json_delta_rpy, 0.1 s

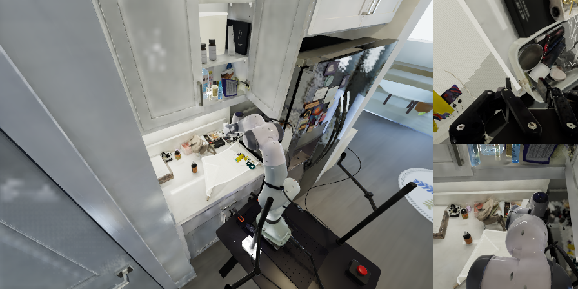R 644 -315 93, 25 -16 -96, 75 -59 30, 46. Camera -170 600 1099, 56 -49 -66, -66 -75 0

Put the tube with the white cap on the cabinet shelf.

{"arm": {"position": {"x": 3.8, "y": -3.5, "z": 0.7}, "rotation": {"roll": 0.8, "pitch": 0.5, "yaw": -4.0}, "grip": 0.51}}
